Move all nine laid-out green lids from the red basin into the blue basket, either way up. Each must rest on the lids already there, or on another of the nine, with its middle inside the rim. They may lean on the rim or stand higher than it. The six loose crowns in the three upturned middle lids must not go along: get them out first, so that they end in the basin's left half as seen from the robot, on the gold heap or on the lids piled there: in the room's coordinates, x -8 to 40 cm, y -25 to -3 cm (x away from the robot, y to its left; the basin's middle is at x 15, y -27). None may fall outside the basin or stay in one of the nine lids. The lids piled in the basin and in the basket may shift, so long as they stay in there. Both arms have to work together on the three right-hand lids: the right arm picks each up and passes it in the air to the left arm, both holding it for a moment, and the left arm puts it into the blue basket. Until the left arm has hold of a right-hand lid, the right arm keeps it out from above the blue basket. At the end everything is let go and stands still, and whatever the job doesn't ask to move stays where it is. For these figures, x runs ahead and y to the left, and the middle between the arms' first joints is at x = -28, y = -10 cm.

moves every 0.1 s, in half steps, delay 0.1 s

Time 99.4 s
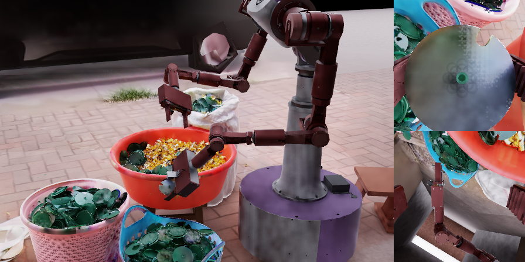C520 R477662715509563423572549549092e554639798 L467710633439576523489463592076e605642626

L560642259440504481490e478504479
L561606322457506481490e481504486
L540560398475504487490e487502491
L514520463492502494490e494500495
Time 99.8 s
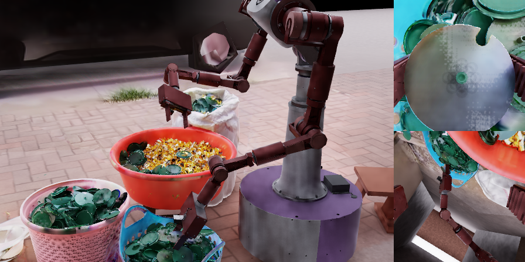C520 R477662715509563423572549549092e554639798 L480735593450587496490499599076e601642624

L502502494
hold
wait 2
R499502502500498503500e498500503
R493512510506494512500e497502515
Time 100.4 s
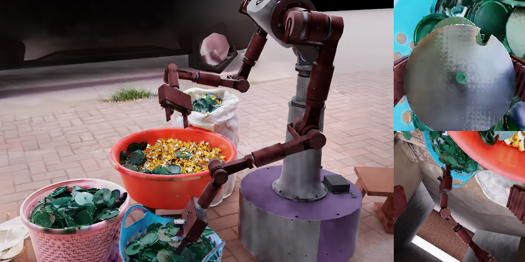C520 R477662715509563423572550549092e554639800 L480735592451587496490499600076e600642624

R486526519511490525500e496504532
R480540527514482538500e496506549
R477550538520476547500e494506562
R479558546525470553500e494504575
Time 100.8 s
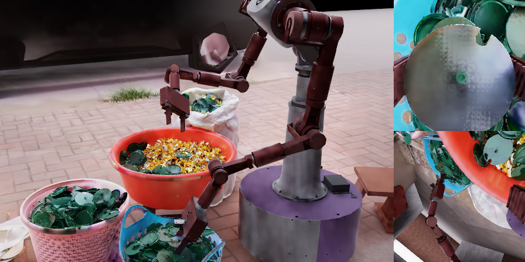C520 R475669720503571429554558560092e553640807 L480735592451587496490499600076e600642624

R481566553529462556500e493500584
R485570561532456558500e494496592
R486572569533452559500e498492598
R498574570534446555500e499486599
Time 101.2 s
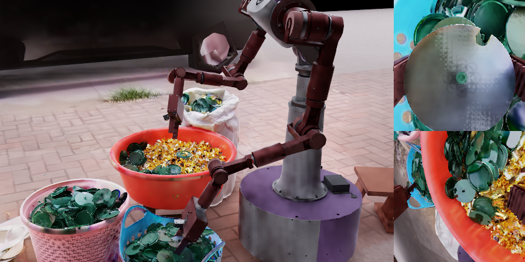C520 R470685733486583446498554584092e553639828 L480735592451587496490499600076e600642624

R507572575534444552500e501480600
R515570578535442548500e505476598
R522570578534442542500e507472592
R529564576530446537500e509468586
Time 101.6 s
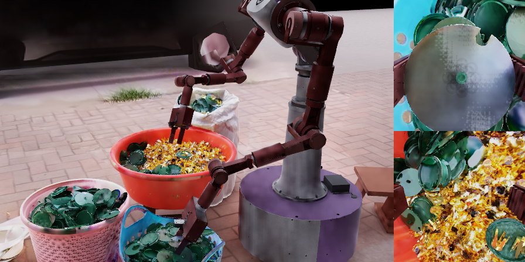C520 R473700749474587459445522581092e554635848 L480735592451587496490499600076e600642624

R535558570526450529500e510468577
R535550563523456522500e510470564
R531540552519466519500e508474553
R524526538513474512500e507480538
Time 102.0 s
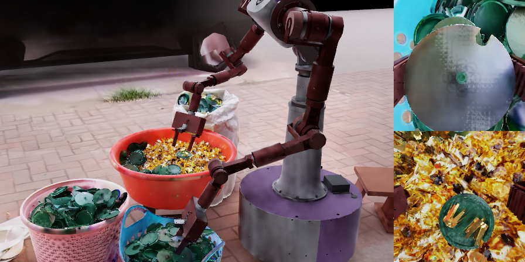C520 R481711762470589465420497559092e555629861 L480735592451587496490499600076e600642624

R515516523508484506500e503488522
R506506509e503494510
hold
hold
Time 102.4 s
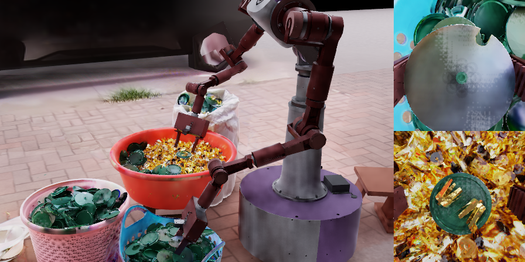C520 R482713765470589466416492553092e556627865 L480735592451587496490499600076e600642624

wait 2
R499504502
R499506502 L500502500
R500508500e531518481
R498508499e541522475
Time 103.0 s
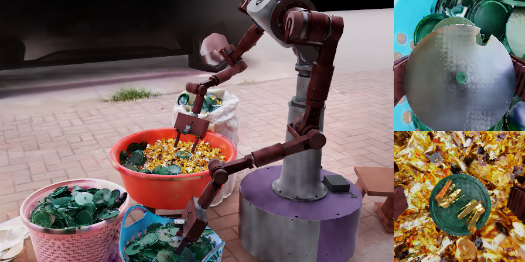C520 R481712765469589465416491553091e557628865 L480735592451587496490499600076e600642624

R498506499
R502508497 L500502500
R498506499e531516478
R498506499e538520471 L500502500
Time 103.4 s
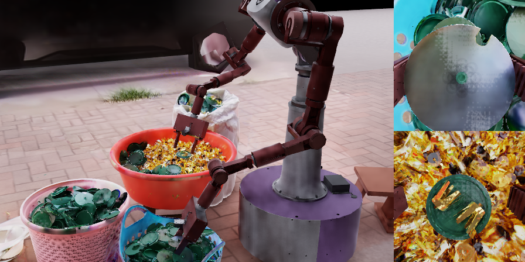C520 R480714765469588465415491552091e562631861 L479735592451587496490499600076e600642624

R501506498
R504508498
R498506499e524512481 L500502500
R498506499e529514474
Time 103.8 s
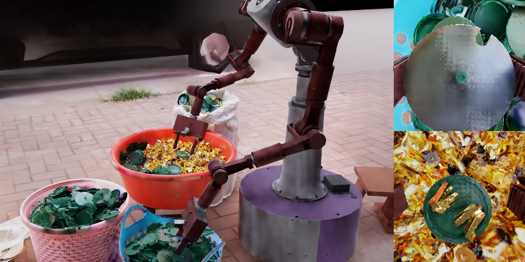C520 R480715764469589465416491553091e565633857 L480735592451587496490499600076e600642624

R498506499 L500502500
R500506500 L500502500
R500506500e519508484 L500504500
R500506500e523510479 L500506500
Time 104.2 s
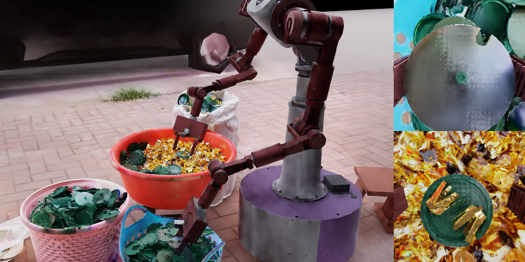C520 R480717764469589465416491553091e569635854 L480736592451587496490499600076e600642624

R500504500 L500506500
R500504500 L500504500
R500504500 L500504500
R501506498e518506486 L500506500
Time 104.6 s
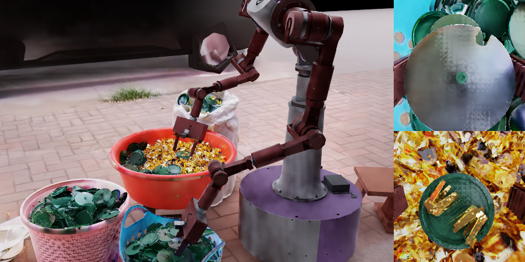C520 R480718765469589465416491553091e571636851 L479737592451587496490499600076e600642624

R500506500e520508483 L500506500
R500504500 L500506500
R502504501 L500506500
R500504500 L500504500
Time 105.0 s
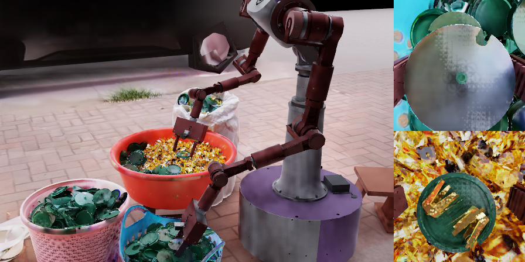C520 R480719765469589465416491553091e573637848 L480738592451587496490499600076e599642624

Re512504491
Re512502491
hold
hold
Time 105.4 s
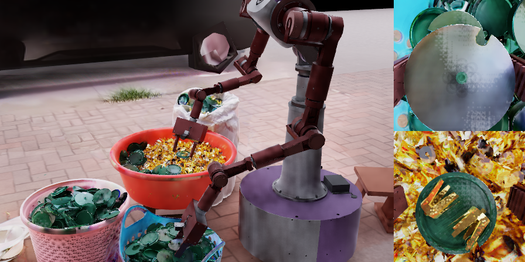C520 R480719764469589465416491553091e574637847 L480738592451587496490499600076e599642624

hold
R500502500
R500504500
R500506500
R500506500
Re514504488
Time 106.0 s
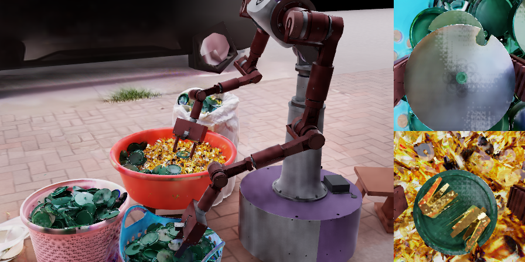C520 R480720765469589465416491553091e575638847 L480738592451587496490499600076e599642624

R500502500e515504486
hold
hold
hold
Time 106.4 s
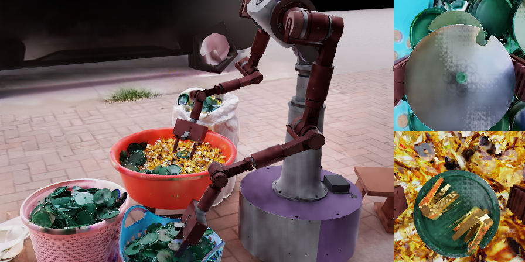C520 R480720764469589465416491553091e576638845 L480738592451587496490499600076e599642624

hold
R499500502499500502464 L500500500500500500517
R499500502499500502464 L500500500500500500517
R502500501500500500481 L500500500500500500506
R500500500500500500481
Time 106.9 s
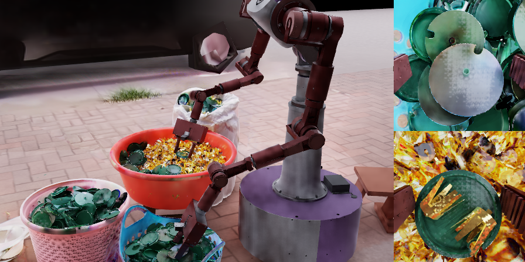C520 R480720764469588465416491553076e576638845 L480738592451587496490499600092e599642624

R500500500500500500481
hold
R500486500498508499490 L500488500
R499472502498516499490 L500474500
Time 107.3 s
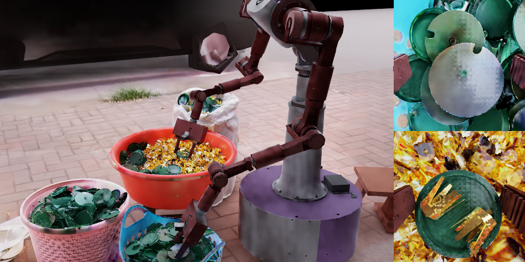C520 R480720765469589466417492555076e577638844 L479737592451587496490499600092e600642624

R502464491497526498490 L500466520506500502500
R505460479494532498490 L500460540513500502500
R512456457493534500490 L501456560514500501500
R521456438494534498490 L501456573514500501500
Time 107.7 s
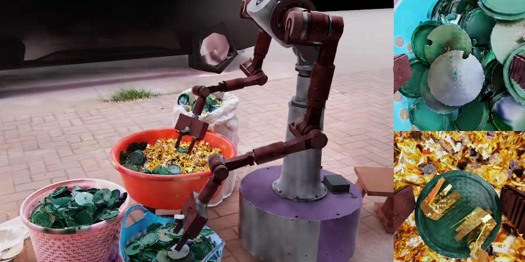C520 R481712762463588470429495571076e582639839 L479730596450586500490494599092e602642625

R523454435496534499490 L499454579516500502500
R525454432494534498490 L500456577516500502500
R515476452493534500490 L499468552516500502500
R510498470493534500490 L500486527514500501500e508498479
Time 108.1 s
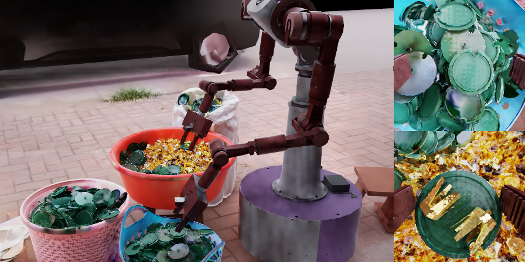C520 R485702747456587477453500588076e591641820 L479719614448585512491480598092e605642629

R508508479497534500490 L500490517514500501500e508498472
R508508479500534500490 L502490514514500501500
R508506476502534497490 L500490517515500503500
R508504476500534493490 L500490517515500503500
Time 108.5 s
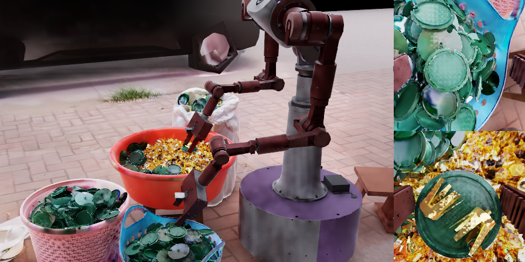C520 R487704744452587489479500598076e597640805 L479718619448582522491469595092e606642627

R507506480502532491490 L501490518514500501500
R508506476501532488490 L500488517514500501500
R508506479499532484490e467498451 L500488517514500501500
R508508479499532484490e456500465 L500488517516500502500
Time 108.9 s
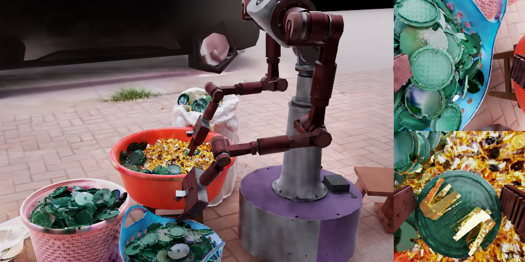C520 R490707740459591500501500600076e597637791 L479716622447579530491460591092e606642626

R505508479499530484490 L500490517516500502500
R507506480497530483490 L500490517514498501500
R505506479495530484490e453498473 L499488519514500501500
R507506478493528482490e445502487 L499488519516500502500e502500487
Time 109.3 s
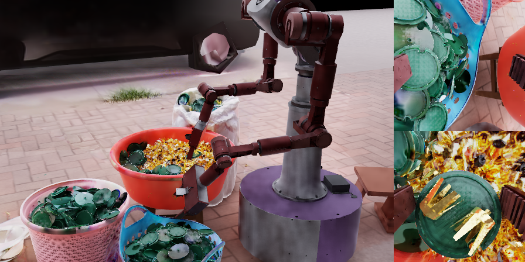C520 R492709735473596507528501596076e588636781 L479713627446574540492448585092e606642625

R507506480493528482490 L499488519516500502500e503500490
R508508479493530482490 L503490517514500501500
R508508479491528481490e455498487 L499488519514500501500
R508506479490528483490e453502500 L499488519513500502500
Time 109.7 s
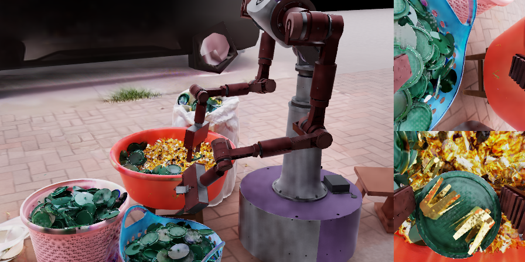C520 R494711732487599506546501589076e580635777 L479710630445569547492440579092e606642624

R507508480489528482490 L500488517515500503500
R508508479487528483490 L500490517516500502500
R505500476479522487490 L500490517514500501500
R503496475471518489490e491510526 L500488517514500501500
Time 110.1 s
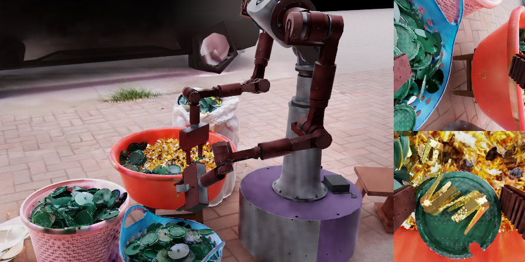C520 R496712726502600496565502576075e573635776 L479708634444562555493430571092e605642624

R506496475469518488490e491514536 L500488517516500502500
R503494480470516490490 L499488519516500502500
R503494480470518490490 L500490517514500501500
R504496481470518490490 L500490517514500501500
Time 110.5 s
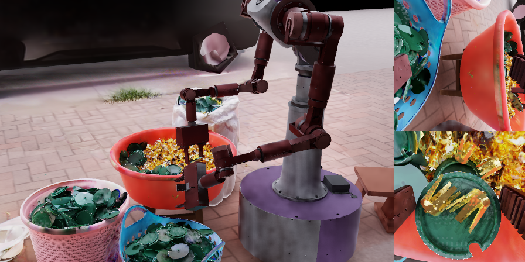C520 R495711721506597475574513566075e573636780 L479706637444556561494423564092e604642624

R505496484470516490490e505512534 L500488517516500502500
R505496486471516489490e503514540 L500488517516500502500
R502498491471518489490 L500488517514500501500
R503498490468518489490 L499488519513500502500
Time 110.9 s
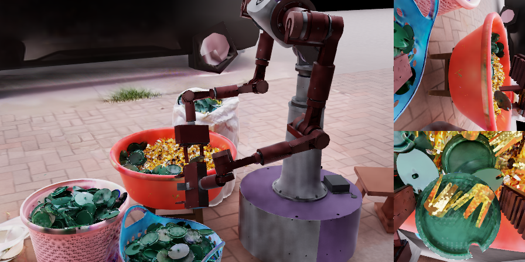C520 R496709717509586450584521550075e576638785 L479703641443547568494416553092e602642624

R504496491470518490490 L499488519515500503500
R502496494470518490490e515508531 L500488517516500502500
R504494495468518489490e511510535 L500488517514500501500
R502492497468518489490 L499488519514500501500
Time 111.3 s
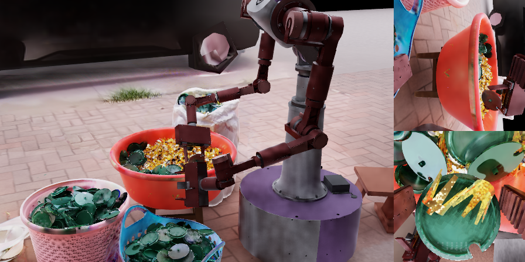C520 R496708716506571430591524532075e579639788 L479700645443538573496410544092e601643625

R501492498471516489490 L499488519516500502500
R501488498471516489490 L500488517516500502500
R502484497470518490490e517502515 L500490517514500501500
R502482497470518490490e517502517 L500488517514500501500
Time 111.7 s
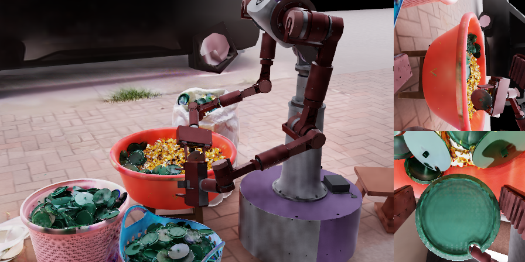C520 R496705715502555416596523517075e581639790 L479698648442530576497406534092e600643627

R493474492470510493490 L499480532516500502500
R482470487474502495490 L499472546516500502500
R473454475481500496490 L499458569514500501500e518498526
R459438468488500499490 L500448584514500501500e528496533
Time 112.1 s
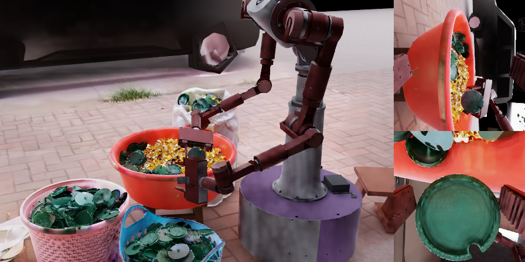C520 R495699712499535407598519506075e580639791 L478691658442519579498402522092e600643632

R459434465502500501490e477502498 L503448591516500502500
R458434466512500501490e480502503 L501448590516500502500
R460434466515498503490 L501446590514500501500
R460436466515500503490 L499446589514500501500e524492525
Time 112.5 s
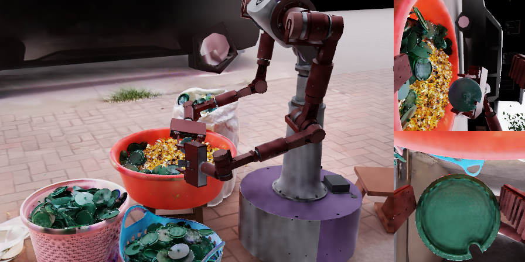C520 R485685705499540408598519507075e574639789 L478679678441509581499401510092e604641640

R462442470515500503490 L500452577516500502500e520494507
R467450474515498503490e462500502 L503462564516500502500
R482472484509500502490e476502509 L501478536509500502500
R497492498 L501496508e504500495
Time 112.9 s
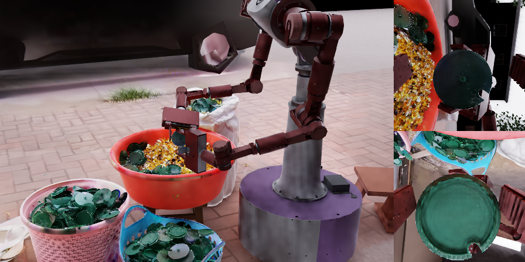C520 R479675699499548412598520509075e569639787 L478672691442501581500400501092e607640644

Le503502490
hold
hold
hold
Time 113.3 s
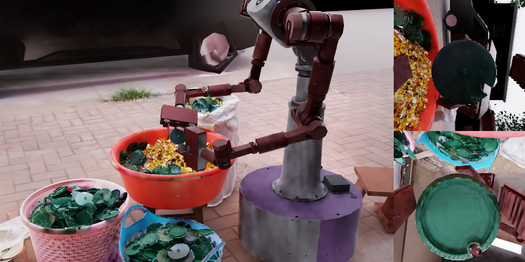C520 R478674699498549413597520509075e568639788 L478671692441499581500400500092e607640644

R502492487 L498490513
R502484474 L497480525
R502484477 L498482523e510500480
R501488481 L499488519e510502465
R500494490e493504512 L502494511501500498471
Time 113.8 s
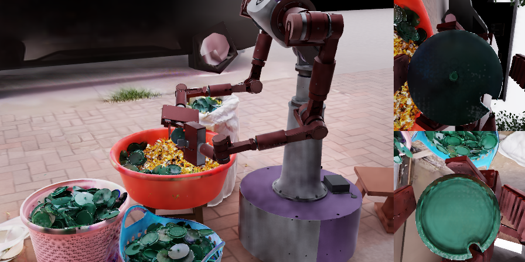C520 R480672695499549413598519509075e568638786 L477667697442499581501400500092e608640644

Re494504515 L502500501501500498471
L500500500500500500488
L500500500500500500488
L500500500500500500488
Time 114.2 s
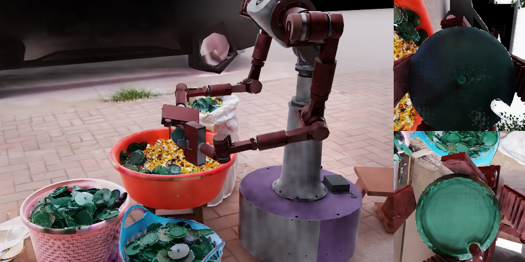C520 R480671694499549413598519510075e568639787 L477668697441500581500400500076e609640642

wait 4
R500500500499500502518
R500500500499498502518
R502500501500500500507
hold
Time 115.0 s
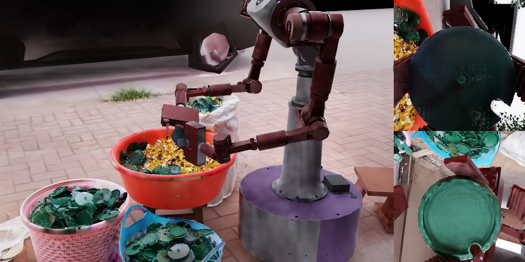C520 R479671694499549413597520510092e568639788 L477668697441500581500400500076e609640642

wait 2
R504490515 L502490491
R508480530 L501478481
R510476540508488506500 L503476480484500498490e519500447
R512474544516476512500 L503476482468500496490e525500429
